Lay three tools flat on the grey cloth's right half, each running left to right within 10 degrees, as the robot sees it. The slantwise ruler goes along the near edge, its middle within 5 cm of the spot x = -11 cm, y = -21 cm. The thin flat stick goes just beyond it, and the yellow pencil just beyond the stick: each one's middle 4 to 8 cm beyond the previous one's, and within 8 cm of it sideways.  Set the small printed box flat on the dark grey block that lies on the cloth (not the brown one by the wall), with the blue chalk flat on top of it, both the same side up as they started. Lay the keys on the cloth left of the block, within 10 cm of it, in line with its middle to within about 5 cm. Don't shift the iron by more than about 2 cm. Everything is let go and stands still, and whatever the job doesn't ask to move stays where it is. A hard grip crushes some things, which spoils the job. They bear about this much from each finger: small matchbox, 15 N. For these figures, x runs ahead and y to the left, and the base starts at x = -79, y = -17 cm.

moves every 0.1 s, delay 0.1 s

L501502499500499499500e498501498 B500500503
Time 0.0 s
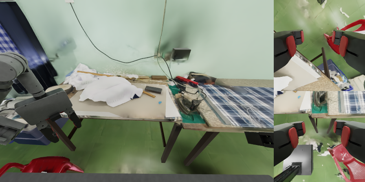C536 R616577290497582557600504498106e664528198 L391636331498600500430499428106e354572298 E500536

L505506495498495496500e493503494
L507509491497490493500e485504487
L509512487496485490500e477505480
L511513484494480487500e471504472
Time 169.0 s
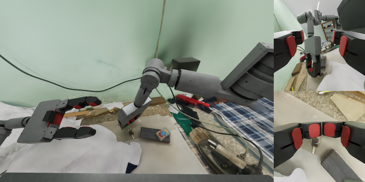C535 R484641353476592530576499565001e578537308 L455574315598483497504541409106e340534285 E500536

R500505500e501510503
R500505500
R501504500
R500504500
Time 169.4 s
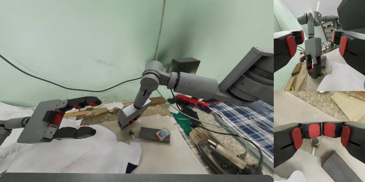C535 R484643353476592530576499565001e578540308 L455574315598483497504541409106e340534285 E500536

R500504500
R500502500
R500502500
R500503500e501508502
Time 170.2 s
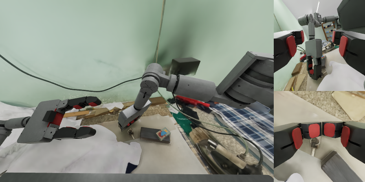C535 R483645353476592530576499565001e578543309 L455574315598483497504541409106e340534285 E500536

R500503500
R500502500
R500502500
R501503500
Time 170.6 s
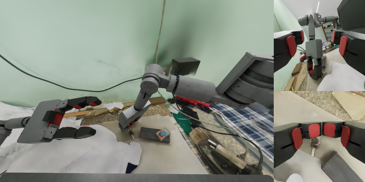C535 R484646353476592530576499565001e578544309 L455574315598483497504541409106e340534285 E500536

R501503500e501508502
Re500508502
hold
hold
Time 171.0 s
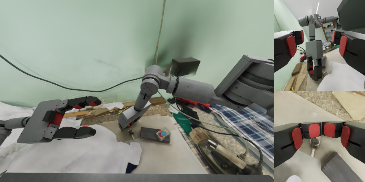C535 R483647353476592530576499565001e578545310 L455574315598483497504541409106e340534285 E500536

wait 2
R500501498
R500502496
R501502493
R501501490
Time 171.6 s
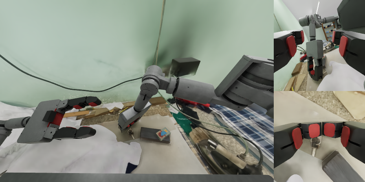C535 R483647351475592530576500565001e579545310 L455574315598483497504541409106e340534285 E500536

R502500489
R503500488
R503500488
R502500488
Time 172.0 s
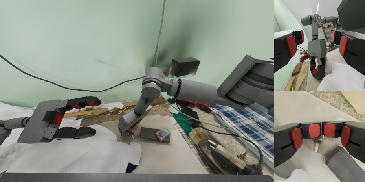C535 R484647345475592529576500565001e580545310 L455574315598483497504541409106e340534285 E500536

R502500490e502504501
R502500491e502505502
R502501496
R500501498
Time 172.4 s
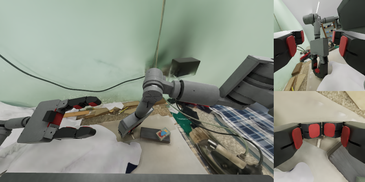C535 R485647343476592530576499565001e581545310 L455574315598483497504541409106e340534285 E500536

R499495503
R498491506
R498489506
R499487506
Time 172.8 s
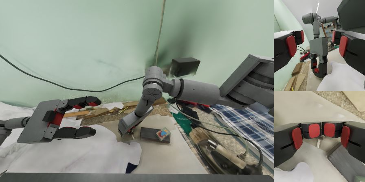C535 R485644344476592530576499565001e580544310 L455574315598483497504541409106e340534285 E500536

R499487505
R499487504
R499489503
R499489503500500501540
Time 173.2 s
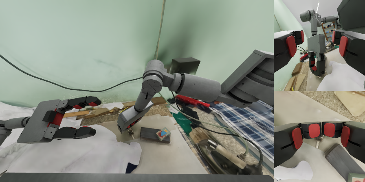C535 R484638346475592530576500565002e580541309 L455574315598483497504541409106e340534285 E500536

R499488503501500501540
R499487504502500501540
R499486504502500502532
R500491502501500501535
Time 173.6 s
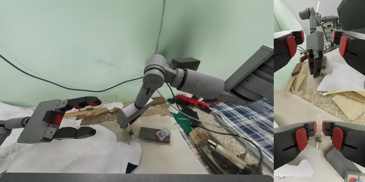C535 R484634348474591532576499565064e580539309 L455574315598483497504541409106e340534285 E500536

R500491502501500501510
R499488503
R499487504501500502506
R499487503502500502500e505498501
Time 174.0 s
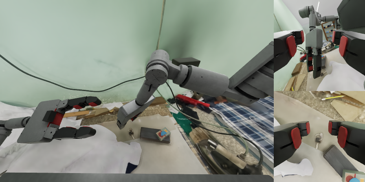C535 R483629349472590533576500565074e582538309 L455574315598483497504541409106e340534285 E500536

R500491503
R500497501
hold
hold
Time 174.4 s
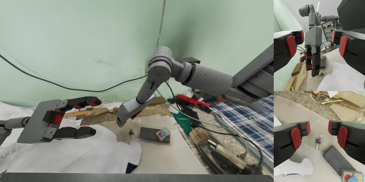C535 R483627350471590534576500565074e582537309 L455574315598483497504541409106e340534285 E500536

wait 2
R504502504500501498532
R508505508499501497532
R509507509499501497511
R509507508499502496500
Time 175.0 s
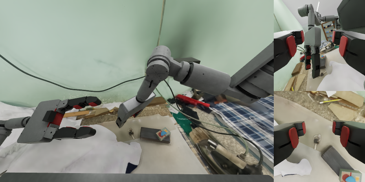C535 R486628352474591534577498564105e581537308 L455574315598483497504541409106e340534285 E500536

R509507508499502496500
R509507508499501496500
R506505506
R506506505
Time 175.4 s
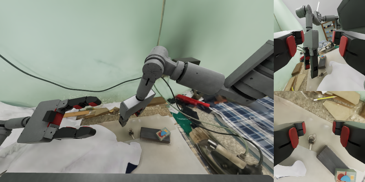C535 R489630356480592533578495562106e579538308 L455574315598483497504541409106e340534285 E500536

R507507506
R509508508
R508508508
R507507507
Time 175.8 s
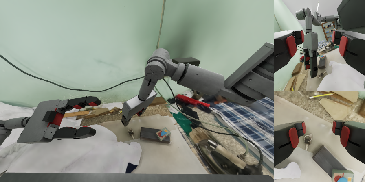C535 R493633358480592533578495562106e581539309 L455574315598483497504541409106e340534285 E500536

R506506506
R506506505
R505505505
R504504504
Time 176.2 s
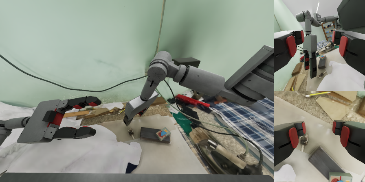C535 R495635361480592533578495562106e583541310 L455574315598483497504541409106e340534285 E500536

R502505502
R501506500
R500506499
R500506500
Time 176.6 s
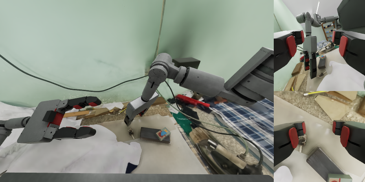C535 R496638361480592533578494562106e584542310 L455574315598483497504541409106e340534285 E500536

R500506500
R500505500
R500504500
R500504500e499508501
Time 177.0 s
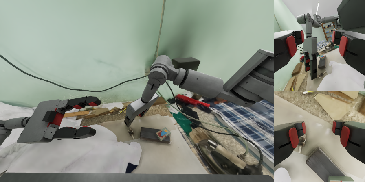C535 R496639361480592533578494562106e584543311 L455574315598483497504541409106e340534285 E500536

R500502500e499507501
R500502500
R500503500
R500503500
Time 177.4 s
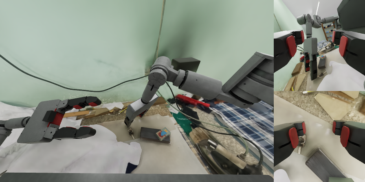C535 R496640361480592533578495562106e584545311 L455574315598483497504541409106e340534285 E500536

R500503500
R500503499
R500503500
R500503500
